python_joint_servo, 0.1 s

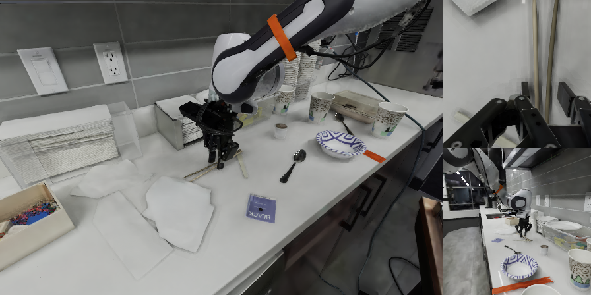R joints 10 35 -7 -97 18 134 99, 688 71 13, 4 16 -99, 95 -30 -1, 38. Camera 395 498 405, 45 -70 -55, -84 -54 0
arm.servo_j([0.169, 0.615, -0.125, -1.697, 0.310, 2.346, 1.733])
arm.gripper.move(0.038)

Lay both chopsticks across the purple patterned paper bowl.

arm.servo_j([0.156, 0.612, -0.112, -1.724, 0.319, 2.379, 1.699])
